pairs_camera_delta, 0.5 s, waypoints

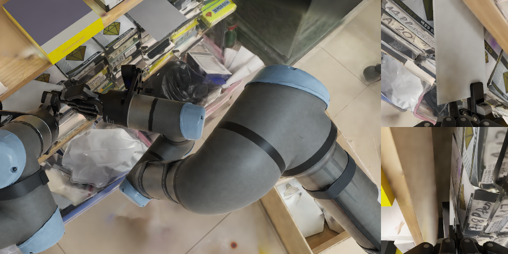R -291 -67 919, -98 -18 8, 0 39 92, 5. L -283 -24 896, -2 -24 97, 22 -95 -23, 0. Camera 1556, 0 -39 -92

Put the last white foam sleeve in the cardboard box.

R: position x=+107 y=+15 z=-22 grip=-4 | L: position x=+1 y=+55 z=-90 rotation rx=-0.2 ry=+0.0 rz=+0.0 grip=+68
